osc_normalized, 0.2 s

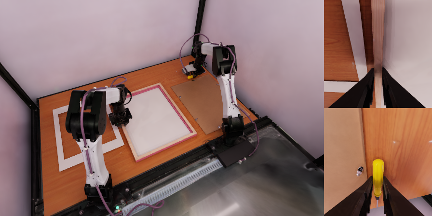R 508 -433 16, 22 1 -98, 98 0 22, 18. L 317 132 25, 6 2 -100, 0 -100 -2, 15. Camera -250 178 782, 59 -29 -76, -44 -90 0

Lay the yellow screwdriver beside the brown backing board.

[0.005, -0.001, 0.012, -0.005, -0.004, -0.004, 1.00, 0.000, 0.000, 0.000, 0.000, 0.000, 0.000, 1.00]
